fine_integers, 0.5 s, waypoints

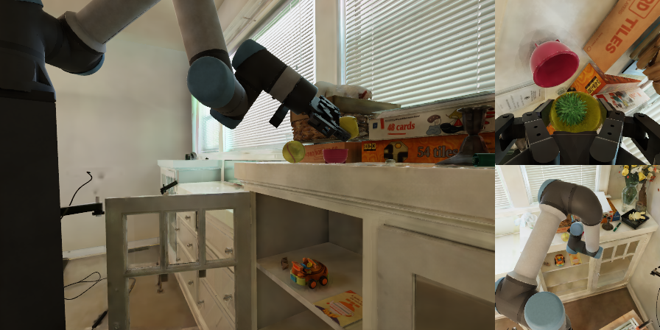R 573 -478 80, 61 -51 -60, 79 35 50, 53. Camera 23 -746 21, 67 74 -3, 74 -67 -2
57327,-47785,7968,14132,17126,-70,5300

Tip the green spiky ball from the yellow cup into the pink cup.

57412,-47008,7126,10655,18014,-2006,1392
